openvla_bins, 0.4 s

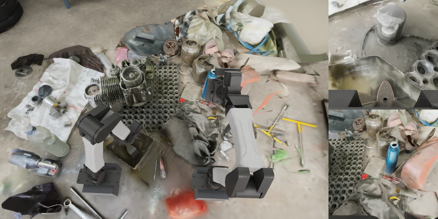R 240 -56 855, 2 -31 95, 100 3 -1, 73. L -258 167 1096, -56 -8 83, 68 -61 40, 26. Camera 1073, 1 -49 -87

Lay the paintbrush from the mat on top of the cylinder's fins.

128 128 128 128 128 128 251 128 77 78 122 135 133 0
